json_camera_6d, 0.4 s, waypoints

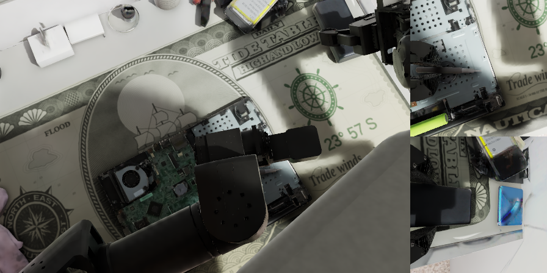R 283 -233 943, -21 -31 93, 93 -34 9, 67. L 73 72 849, 17 22 96, 15 96 -25, 10. Camera 870, 0 -25 -97
{"right": {"position": [0.283, -0.233, 0.943], "rotation": [-0.291, -0.885, -0.365, 0.934, -0.345, 0.091], "gripper": 0.067}, "left": {"position": [0.073, 0.072, 0.849], "rotation": [0.974, -0.184, -0.134, 0.146, 0.958, -0.247], "gripper": 0.010}}

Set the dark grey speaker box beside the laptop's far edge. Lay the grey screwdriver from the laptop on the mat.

{"right": {"position": [0.270, -0.224, 0.913], "rotation": [-0.340, -0.868, -0.362, 0.910, -0.401, 0.107], "gripper": 0.026}, "left": {"position": [0.066, 0.068, 0.824], "rotation": [0.976, -0.170, -0.133, 0.134, 0.960, -0.245], "gripper": 0.000}}
